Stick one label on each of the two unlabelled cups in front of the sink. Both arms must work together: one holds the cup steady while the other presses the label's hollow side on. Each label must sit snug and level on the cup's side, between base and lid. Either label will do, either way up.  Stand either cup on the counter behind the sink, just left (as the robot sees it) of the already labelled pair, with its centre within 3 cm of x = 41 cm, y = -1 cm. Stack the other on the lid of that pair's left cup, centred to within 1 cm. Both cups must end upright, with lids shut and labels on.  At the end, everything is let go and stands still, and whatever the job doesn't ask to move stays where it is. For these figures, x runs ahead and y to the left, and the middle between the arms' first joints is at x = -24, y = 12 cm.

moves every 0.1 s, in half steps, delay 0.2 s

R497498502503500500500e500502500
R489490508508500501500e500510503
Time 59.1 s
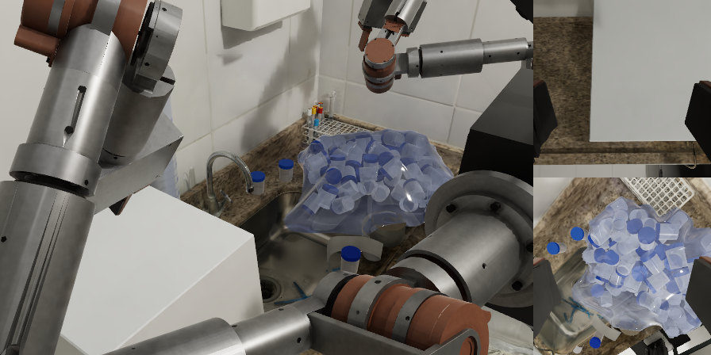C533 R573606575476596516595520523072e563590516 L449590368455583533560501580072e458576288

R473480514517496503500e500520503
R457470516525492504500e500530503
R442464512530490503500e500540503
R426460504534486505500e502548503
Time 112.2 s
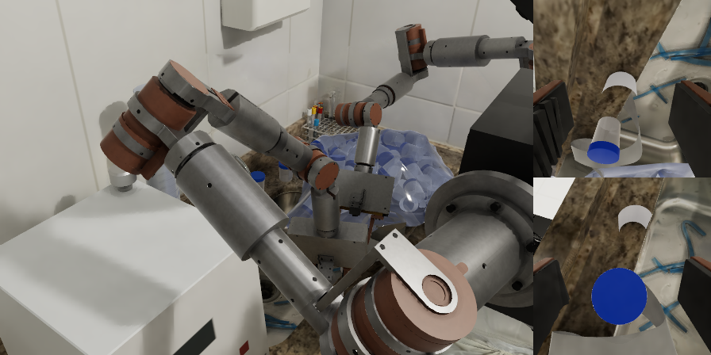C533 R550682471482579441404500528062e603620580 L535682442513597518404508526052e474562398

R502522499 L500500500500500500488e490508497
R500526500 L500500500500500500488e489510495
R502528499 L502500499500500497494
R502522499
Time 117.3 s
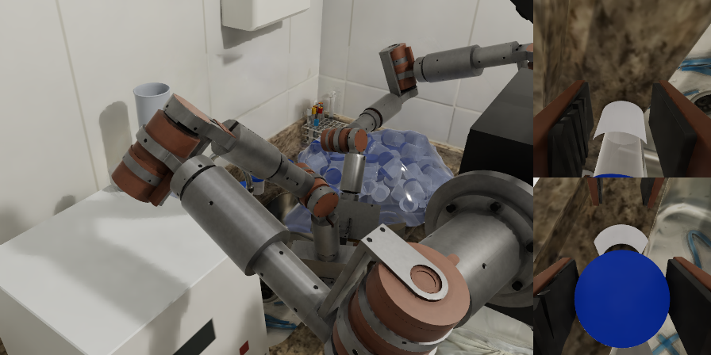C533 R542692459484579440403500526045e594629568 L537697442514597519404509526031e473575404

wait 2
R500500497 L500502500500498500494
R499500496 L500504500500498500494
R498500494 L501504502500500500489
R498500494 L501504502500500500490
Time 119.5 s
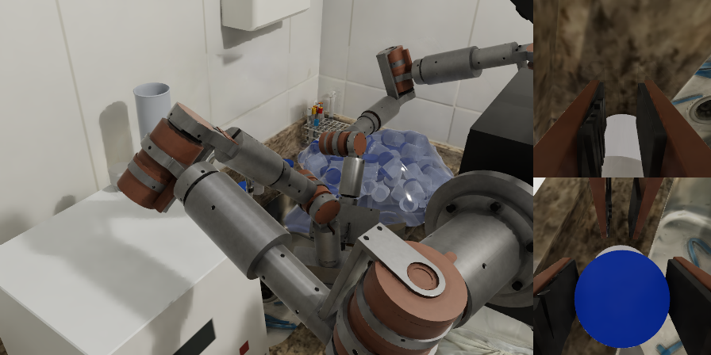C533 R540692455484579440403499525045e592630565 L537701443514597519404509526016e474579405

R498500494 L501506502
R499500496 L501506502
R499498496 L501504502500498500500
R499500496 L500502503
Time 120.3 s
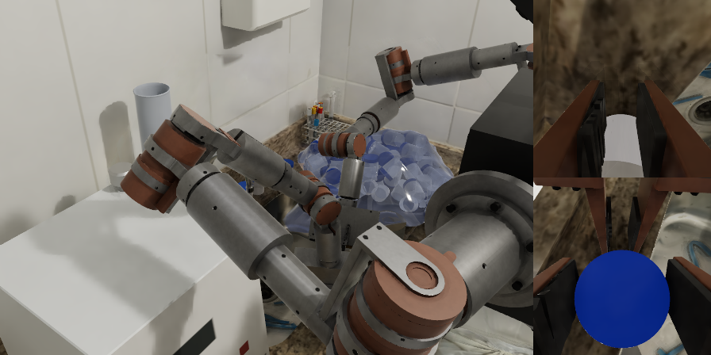C533 R540692453484579440403499525045e591630564 L538702444514597519403509524016e475580406

L501500504
L501500504
L502502506
L502502503
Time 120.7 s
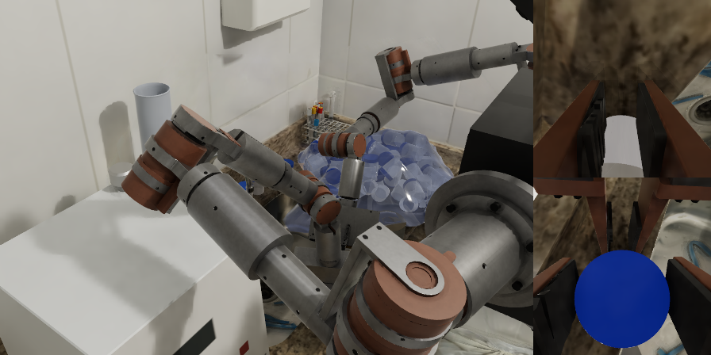C533 R540692453484579440403499525045e591630564 L538702445514597519403509524016e475580407

L501500502
L501500504
L501500504e496510498
L501500504e496510498
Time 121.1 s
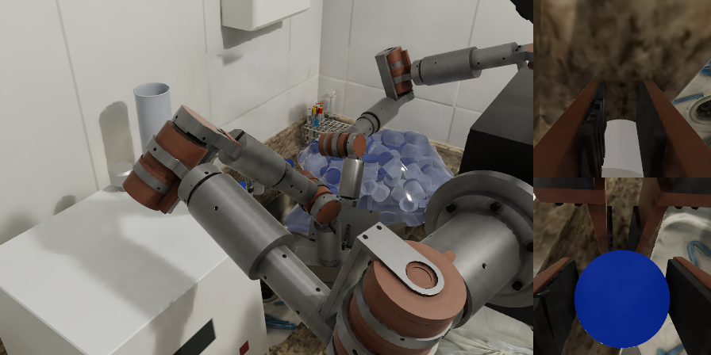C533 R540692453484579440403499525045e591630564 L538702445513597519403509524016e475581407

L504502505
L502502506
L501500504
L500500500
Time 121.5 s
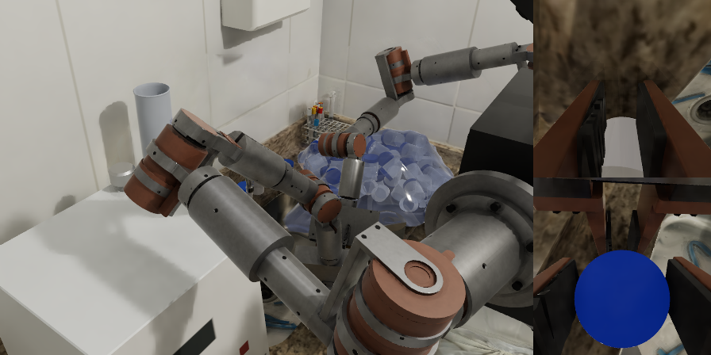C533 R540692453484579440403499526045e591630564 L538703446513597518403509524016e475582407

hold
hold
hold
L501496502
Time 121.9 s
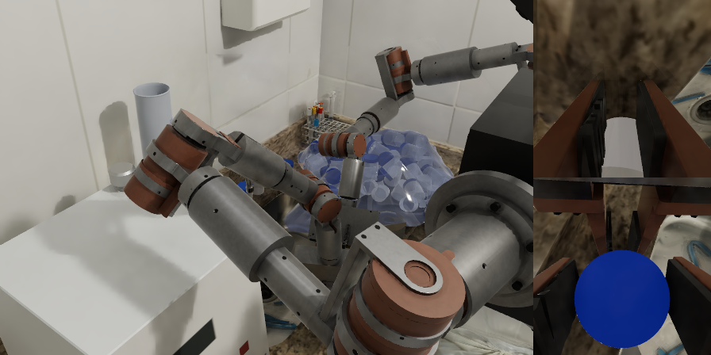C533 R540692453484579440403499526045e591630564 L538703446513597518403509524016e475582407

L501492502
L498490501
L500490500
L499494491
L495498484
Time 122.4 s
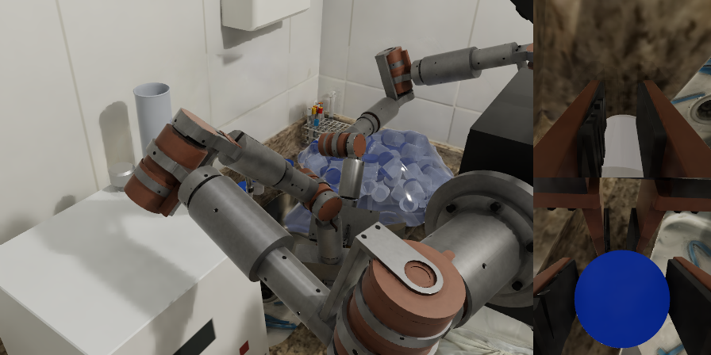C533 R540692453484579440403499526045e591630564 L539702446513597518403509523016e475581407

R500480500 L495462479
R500458500 L496426478
R498470501 L496448491
R498492501 L497486500
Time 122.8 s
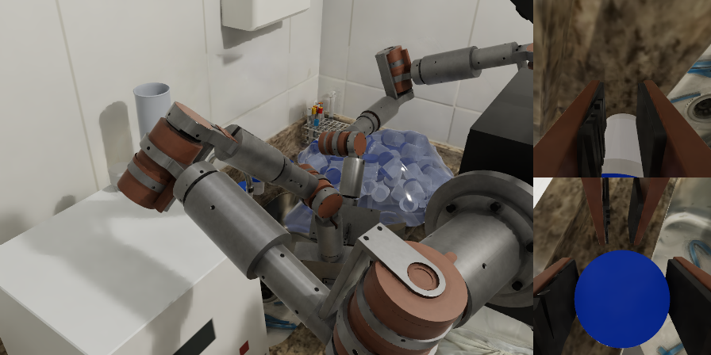C533 R540690453484579441403500525045e590629564 L538696443514597518403509524016e473578404

hold
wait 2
R496476505500504500500 L484458502
R495450511500510500500 L466416505500504500500
R488440528500510500500 L455400510
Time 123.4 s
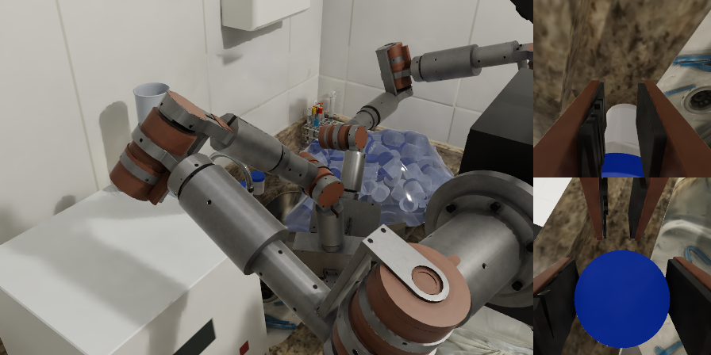C533 R540687453484579440403500526045e590626565 L537690442514597518403509524016e471572400

R483442542500510500500 L451404508
R474442563501512502500 L448406503496502501500
R469440579501510502500 L444408501491504501500
R466440586500510500500 L444410501491502501505
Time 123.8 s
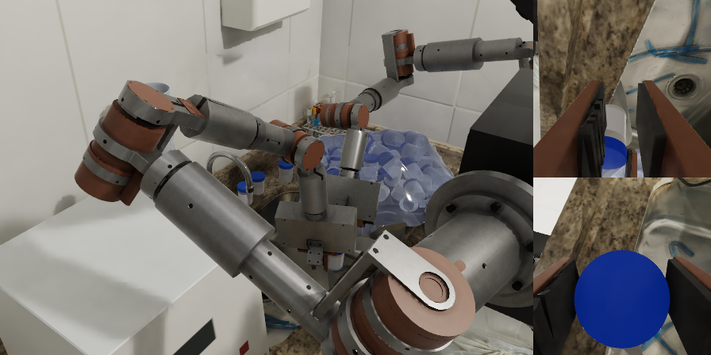C533 R538675460480579442406500533045e591619569 L528671442514598516404509527016e464564388

R466442586500512500500 L440410499492502503505
R466442586501512502500 L440410499492502503505
R468440585501510502500 L440412499490502503500
R468440585500510500500 L440412496490504503500
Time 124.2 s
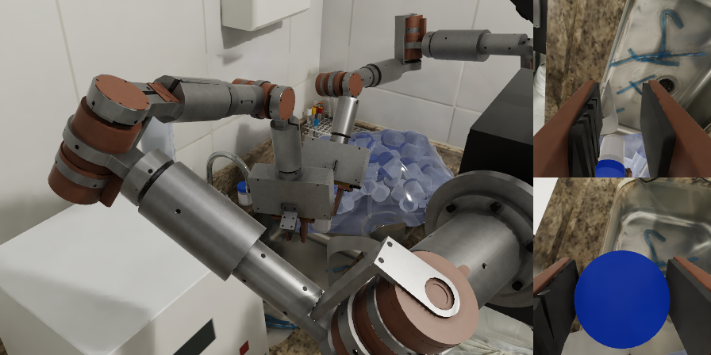C533 R532663477476579444409501541045e598612578 L515652441512599509405509529022e460558377

R466440586500512500500e530458528 L440412496492502503500
R468440585500512500500e528458525 L440412499492502503506
R468440585501512502500 L440412499492504503506
R481466548498506501500 L466450500
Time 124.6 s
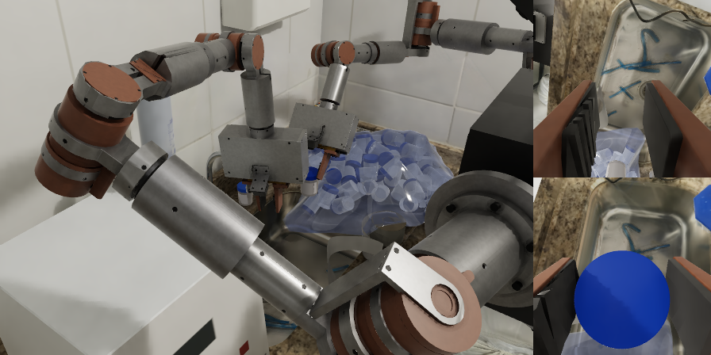C533 R525650495472579446412501548045e604605584 L502633440510600500405509531026e460553371

R495490514 L491488501
hold
hold
hold
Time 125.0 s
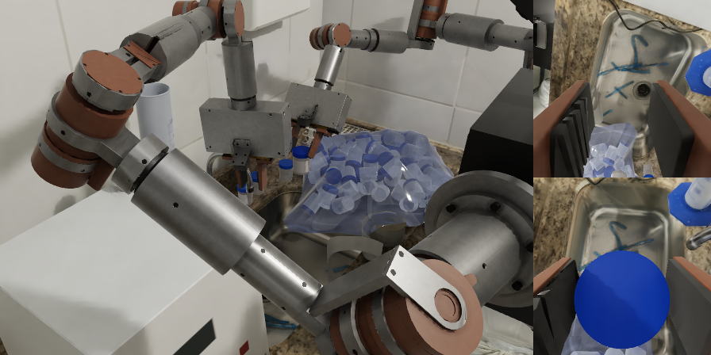C533 R521644505469579447414501551045e607601586 L496624440509600499406509532029e461549369

R479510515500508500500e500502500
R434538562497530500500e503516500
R393578624494552499500e510532503
R383614676496564498500e512540503
R403630701502564496500e512542503
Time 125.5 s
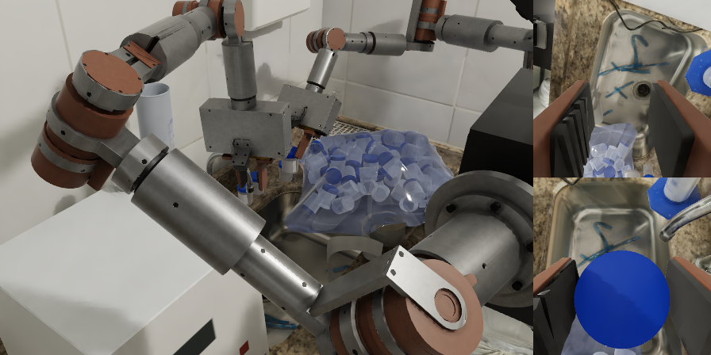C533 R511650514461578451423501563045e607604586 L496624440509600499406509532029e461549369

R440618684506554498500e511536502
R472578622504534499500e510524503
R495532548502512499500e503510500
R500506507
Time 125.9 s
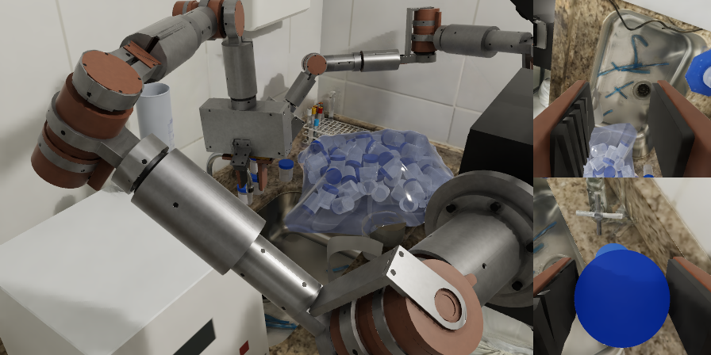C533 R494673551445578472455500589045e610611587 L496624440509600499406509532029e461549369

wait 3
R500502500
R498504501
R500504500
R500506500
R498506501
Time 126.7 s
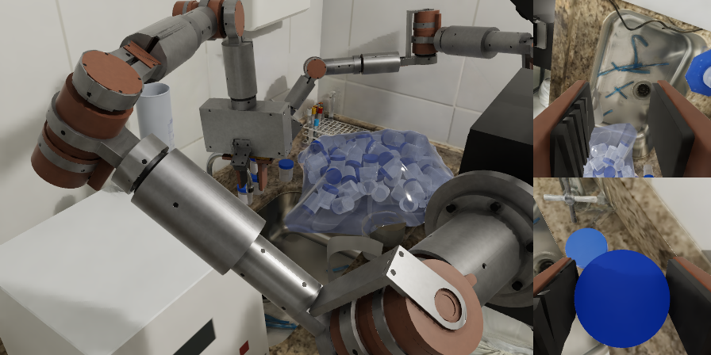C533 R493676556444579475459500591045e610612587 L496624440509600499406509532029e461549369

R500506500
hold
R500504500
R498504501
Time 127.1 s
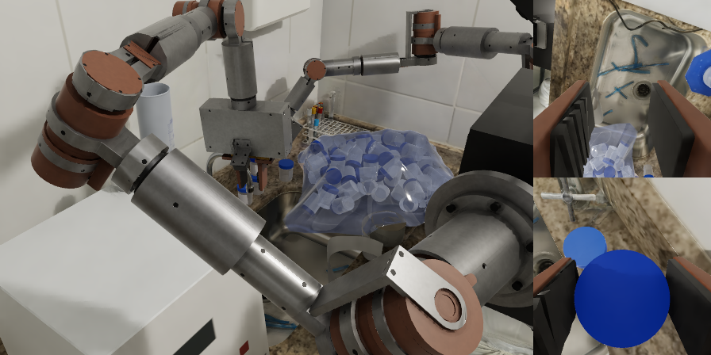C533 R493677556444579475459500591045e610613587 L496624440509600499406509532029e461549369

R500504500
R500506500
R500506500
R500506500
